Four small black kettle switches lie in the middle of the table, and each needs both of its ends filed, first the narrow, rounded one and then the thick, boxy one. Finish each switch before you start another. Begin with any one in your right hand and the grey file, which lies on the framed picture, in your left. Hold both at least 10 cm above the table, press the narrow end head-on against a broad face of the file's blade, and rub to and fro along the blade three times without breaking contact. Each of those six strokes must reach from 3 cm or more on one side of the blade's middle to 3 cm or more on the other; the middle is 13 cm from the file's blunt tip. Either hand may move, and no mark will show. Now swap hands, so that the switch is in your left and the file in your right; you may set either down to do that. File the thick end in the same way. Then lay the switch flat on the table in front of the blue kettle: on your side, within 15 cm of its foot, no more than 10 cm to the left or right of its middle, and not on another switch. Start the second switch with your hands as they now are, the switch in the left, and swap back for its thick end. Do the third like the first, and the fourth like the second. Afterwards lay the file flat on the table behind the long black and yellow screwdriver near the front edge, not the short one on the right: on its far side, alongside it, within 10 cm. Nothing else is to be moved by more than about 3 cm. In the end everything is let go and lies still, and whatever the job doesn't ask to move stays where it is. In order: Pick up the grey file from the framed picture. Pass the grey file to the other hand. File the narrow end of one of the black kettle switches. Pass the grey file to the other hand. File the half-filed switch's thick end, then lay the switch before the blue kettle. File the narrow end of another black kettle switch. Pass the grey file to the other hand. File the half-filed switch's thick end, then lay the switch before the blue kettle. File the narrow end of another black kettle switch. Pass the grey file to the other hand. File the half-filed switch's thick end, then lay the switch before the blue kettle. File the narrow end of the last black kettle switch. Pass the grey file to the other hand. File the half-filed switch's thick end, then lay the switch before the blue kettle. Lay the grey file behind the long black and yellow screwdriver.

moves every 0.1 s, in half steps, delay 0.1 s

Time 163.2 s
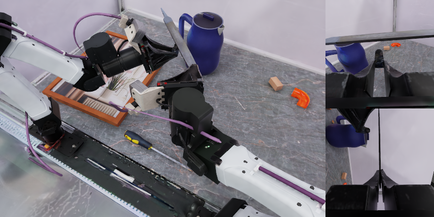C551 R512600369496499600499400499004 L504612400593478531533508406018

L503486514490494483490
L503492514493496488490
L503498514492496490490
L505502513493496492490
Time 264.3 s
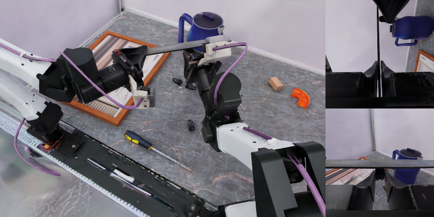C551 R514605391475473593596503527019 L486601384582500557500600501005

R560496510503528498490 L493498508
R558496509503526498490 L494498506
R553496509503524498490 L494498506
R550496509503524501490 L496500505
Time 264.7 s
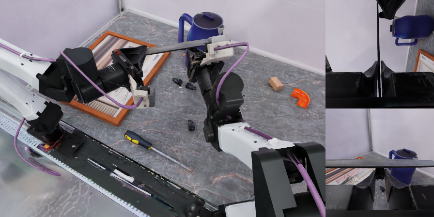C551 R516605392477473594597501524019 L486601385582500558500600501005

R545496507503522501490 L496500505
R543498508502520503490 L497500504
R543498508502520503490 L497500504
R543498508502520503490 L497500504
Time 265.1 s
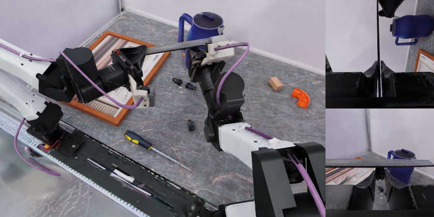C551 R517605392478473594597500523019 L486601385581500558500600501005

R538498506502520503490
R528500505501514502490
R518504504499510503490
R511504503498506501490
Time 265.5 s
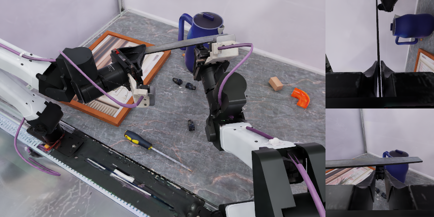C551 R521604393484471594599500516019 L485601385581499559500600501005

R505506502
R499508503
R498508501 L502502499
R498508501 L503502498
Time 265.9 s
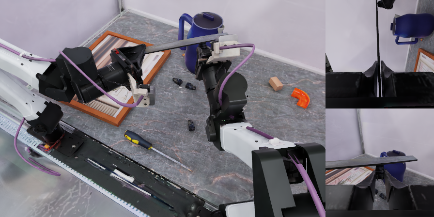C551 R523603393487471595599501514019 L485601385581499559500600501005

R497508502 L503502496
R497508502 L503502496
R497508502 L503502496
R497508502 L502502499
R497508502
R497508502
R497506502
R497506499
R497504499
R497504499
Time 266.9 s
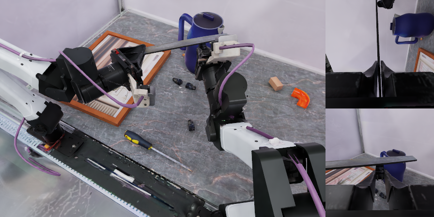C551 R523604393487472595599501514019 L485601385580500559500600501005

hold
R497524499495500498490 L502480499
R497546499490500499490 L502460499
R497576499479498496490 L500444500
R497600499471498493490 L498428501
R496606500467496491490 L497426502498502488495
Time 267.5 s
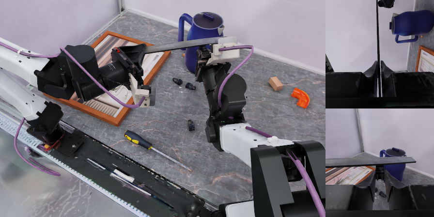C551 R523606393488473596599501513019 L486600385580504560493600503005

R487610501458494482490 L476430523495500482495
R477620499448488476490 L454432546493496474495
R473614497448488476490 L454430546492496470495
R468604495448484476490 L447432552493496467495
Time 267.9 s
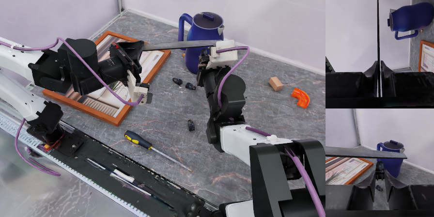C551 R525614394489482598599496510019 L482599389578508561486599505005

R464584493452482476490 L450448550495498471495
R459576493452480476490 L446460560495498475495
R460568490460480481490 L460464543496498477495
R458576487457478480490 L462460539498502476495
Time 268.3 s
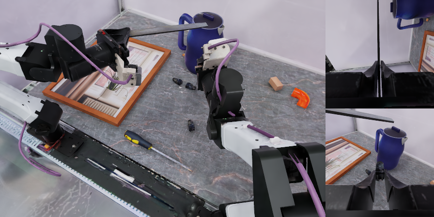C551 R525619395488497599599489511019 L473597399574507567489599502005

R455582484453476478490 L462460539497504474495
R450580484451474477490 L457462547500504475495
R443584484447472474490 L458456544499500473495
R438598479439468472490 L477450524502506471495
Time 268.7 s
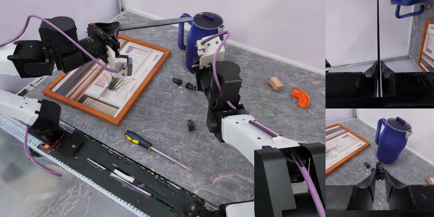C551 R524623395486510599597482515019 L465598408570509571487599500005

R436612476432466469490 L499450503502512471495
R439624472427464467490 L510448492504514470495
R440630467424462467490 L510446490503512469495
R441628460423460469490 L505440493505508468495
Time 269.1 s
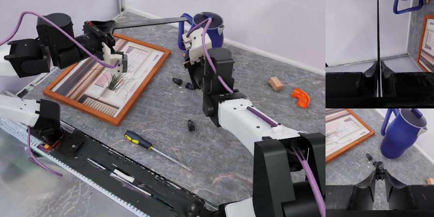C551 R520628397482530594592473527019 L463600411571512569485599498005

R443624454424458471490 L503438496504504466495
R442620450425458473490 L501436497506502465495
R442618445425456475490 L499436498506502465495
R443614442425456475490 L499436498507502467495
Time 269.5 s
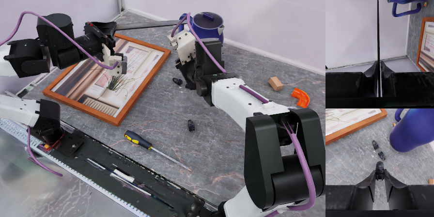C551 R516637399478553582584469544019 L463600410572512568485599498005

R445612437424456478490 L500442500506500469495
R448610431425454480490 L500450500504500475495
R450606427424454483490 L503460501504500479495
R456600424428456485490 L502468499503500485495
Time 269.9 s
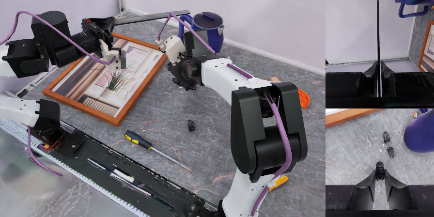C551 R512646401475573564573471561019 L463596410573505568493600499005

R459584422435462490490 L500474500503500489495
R463574417440466494490 L500484500502500492495
R466564418443470497490 L500490500
R466558423449472499490 L500494500
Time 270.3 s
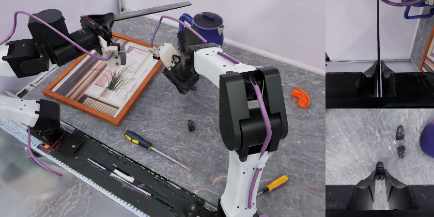C551 R511654400475585547564478574019 L463592410573500568499600500005

R467556424449474499490
R466552423452476499490
R467550424453476501490
R467548424453476501490
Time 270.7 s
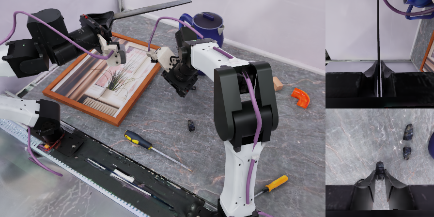C551 R510658400475590537558483580019 L463592410573499568501600501005

R467542424455480502490
R470536425459482504490
R469530423463486504490
R470526425467488507490
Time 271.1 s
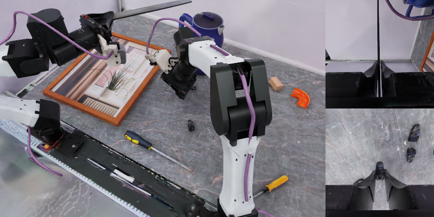C551 R510660400476592531554487583019 L463592410573499568501600501005

R468524431467488507490
R468524431467488507490
R472524433469490506490
R482520443474494503490
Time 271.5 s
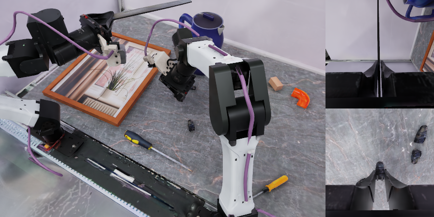C551 R508661397473593526552491585019 L463592410573499568501600501005

R496512456480498502490
R505508468486500499490
R506506478490500499490
R507506487495502498490
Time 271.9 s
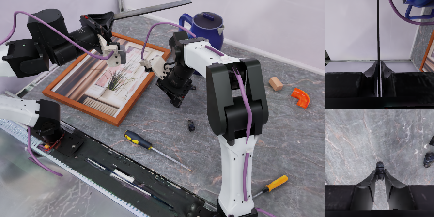C551 R506663392471594518550499587019 L463592410573500568500600501005

R506504494
R505504497
R504504500
R504504500
R504504500
R503504498
hold
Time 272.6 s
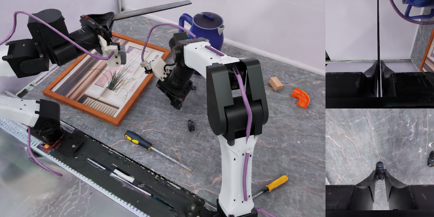C551 R506663391472595516550501587019 L463592410573500568500600500005

R502498503
R501494506
R499494507
R499494507
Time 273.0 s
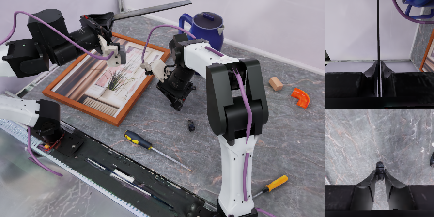C551 R506664390472595515550501587019 L463592410573500568500600500005

R500494504
R502494503
R502496503
R501504502
R501512502
R501522502
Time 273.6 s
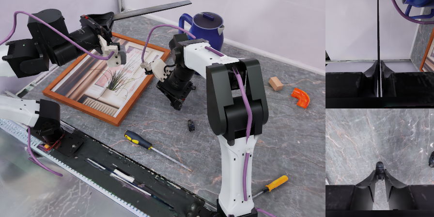C551 R506664391471594516550500587019 L463592410573500568500600500005

R502530499
R502532499
R502532499
R502528499
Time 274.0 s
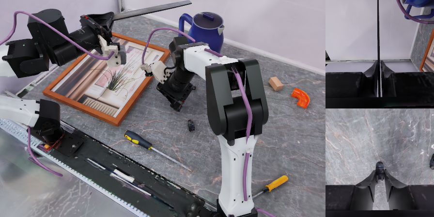C551 R506666391471594517550500587019 L463592410573500568500600500005

R502530499
R503532496
R503538496
R503538494494500497490
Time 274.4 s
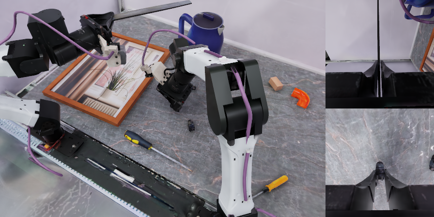C551 R506668391471594518550499587019 L463592410573500568500600500005

R503532494494500497490
R503526494495500498490
R503522494
R503520494
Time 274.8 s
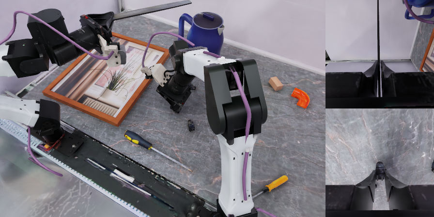C551 R506670392471594518550499587019 L463592410573500568500600501005

R502520492495500498490
R503518494495500498490
R503516494
R503508496
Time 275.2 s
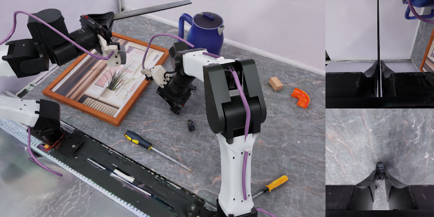C551 R506671391471594517550500587019 L463592410573500568500600501005

hold
hold
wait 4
R500498500500498500525
R500498500500498500525
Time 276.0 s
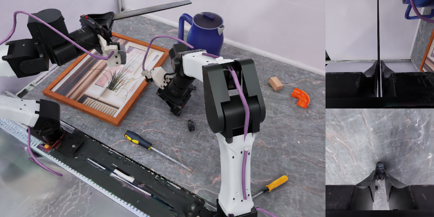C551 R506672390472595516550501587019 L463592410573500568500600501005

R500498500500500500524
hold
hold
hold
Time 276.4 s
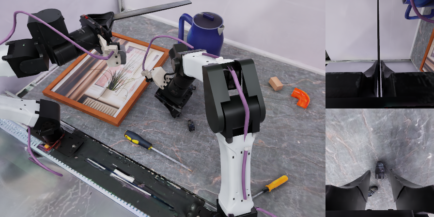C551 R506672390472595516550501587043 L463592410573500568500600501005

hold
R498496501
R498496501
R500476500
R500456500
R502430499506498503515
R503408501514496508515
R510402490526494518511
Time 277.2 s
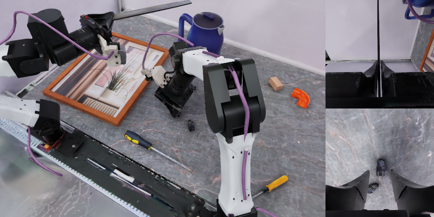C551 R506670390472595514550502587052 L463592410573500568500600501005

R516396484540490526500
R519408476547486531500
R516420480552482533500
R507426492559478532500
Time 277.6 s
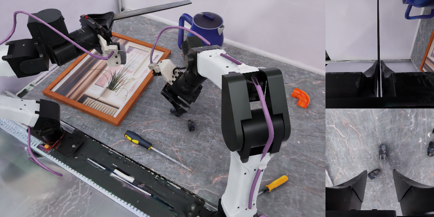C551 R511658384464590526549494587057 L463592410573500568500600501005

R503430496560476531500
R501426497563476527500
R502422499566474525500
R503420498569474521500
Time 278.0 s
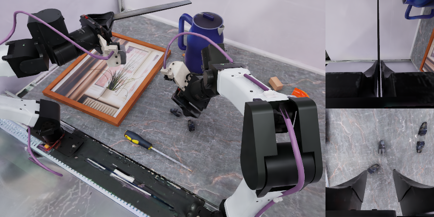C551 R515651380453577542545480587057 L463592410573500568500600501005

R504420495569474517500
R503420494571474513500
R502420492569472510500
R504422491570472507500
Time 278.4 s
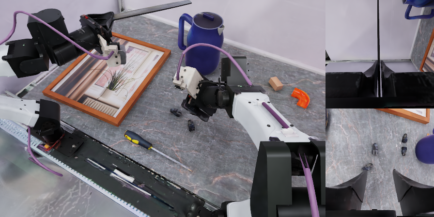C551 R518643376444560557541460582057 L463592410573500568500600501005

R505422488570472502500
R506424485571474500500 L510506497500508500495
R504424482569474496500 L518512495500516500495
R504424482570474493500 L534524491500530500495
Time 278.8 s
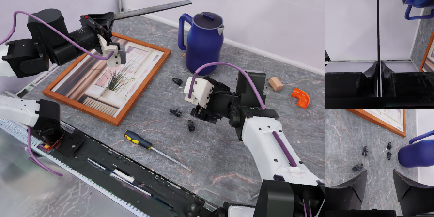C551 R522636374439542567535439571057 L463592410574500567500600501005

R504426479569474489500 L548538487500544500495
R505428477567474486500 L562552479500554500495
R504430475566474484500 L571564472499562503495
R504428475565474482500 L578566464498568501495
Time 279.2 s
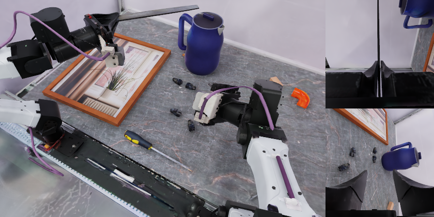C551 R525627371436525572528420552057 L467595411583499556500600501005

R503432473565474480500 L578560459497572499495
R502432478563476477500 L574554457498572497495
R497436483560478476500 L568546453500568496495
R492448486547480478500 L551534456499556494495
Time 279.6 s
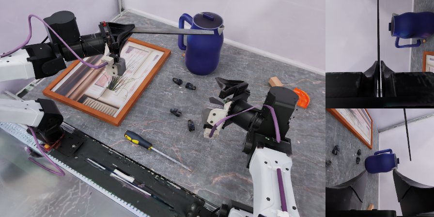C551 R528619368432511573518406530057 L477603410595502531498600499005

R492458493540484482500 L540530457499548494495
R492468498534486483500 L531526465499542494495
R493476504531488485500 L527530471498536497495
R495482503524492486500 L521538477496530500495
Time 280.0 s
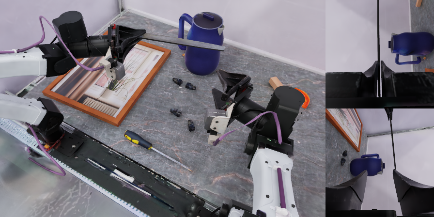C551 R528612368428503569508401513057 L484605406600499509501600501005

R497486502519494489500 L515538478494524501495
R496490497516496491500 L512538480492522502495
R497494499512496493500 L509540483493520504495
R497496499510496494500 L511546487490518506495
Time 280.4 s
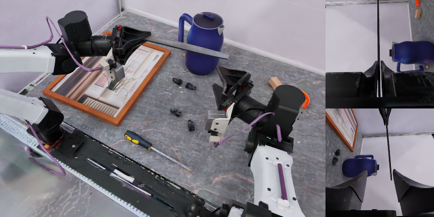C551 R528610369427501568504400505057 L487605404600497497503600503005

R497500499509496495500 L509546488490516508495
R497500499507496496500 L505540488490512506495
R496502497505496497500 L500534491490508506495
R496502497 L497530495491504505495
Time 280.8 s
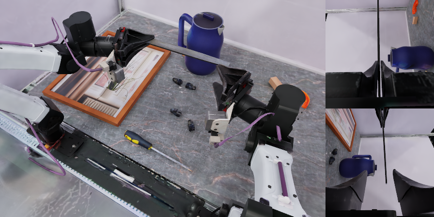C551 R528609370426500568502400503057 L489607403599497490503600503005

R496502497 L498532497490502506495
R496502497 L497536499489500509495
R499504498 L497538499489500509495
R499506498 L497538499489500509495
